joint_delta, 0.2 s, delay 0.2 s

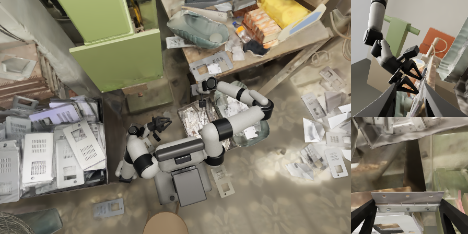R joints -58 73 -72 -117 -58 -31 -52, 384 -239 56, 26 -9 -96, 14 99 -6, 71. L joints 20 36 -16 -110 -54 -79 5, 241 -5 70, -2 -95 32, -37 -29 -88, 30. Camera -88 42 1302, 27 -7 -96, -26 -97 0

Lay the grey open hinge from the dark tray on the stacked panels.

R511457579636476382590460 L500500500500500500500501
